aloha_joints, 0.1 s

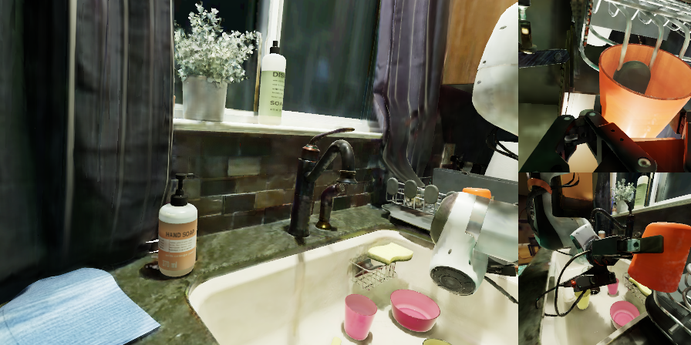R joints -5 28 5 -149 -109 73 161, 414 -270 132, 28 -92 28, 95 21 -24, 66. Camera 130 603 291, 82 -55 -18, -54 -84 9
[-0.095, 0.491, 0.087, -2.594, -1.902, 1.266, 2.811, 0.75]

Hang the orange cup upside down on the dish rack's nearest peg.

[-0.093, 0.520, 0.086, -2.581, -1.901, 1.239, 2.824, 0.31]
